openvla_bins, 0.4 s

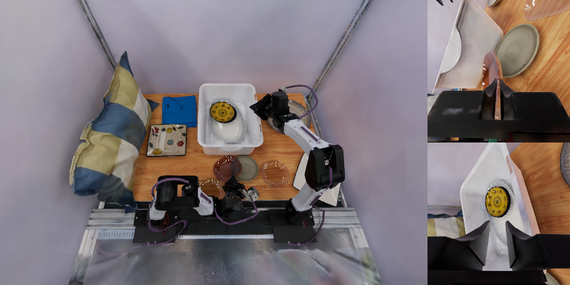R 205 -170 994, -25 -46 85, 68 54 49, 34. L 100 171 949, 46 -63 63, 48 77 42, 3. Camera 963, 1 -51 -86

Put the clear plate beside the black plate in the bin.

128 128 129 128 128 128 100 126 126 82 118 133 150 0
